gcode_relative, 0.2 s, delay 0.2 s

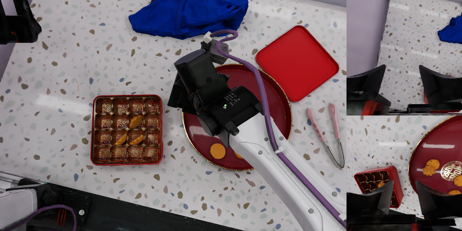R 328 19 114, 46 24 -85, 4 -97 -25, 60. L 371 416 219, 68 15 -72, 22 -98 0, 89. Camera 145 19 735, 21 4 -98, 22 -97 1

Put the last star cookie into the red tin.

T1 G91 G1 X5.7 Y-11.4 Z-6.5 A-2.2 B5.8 C-4.9 S60.9
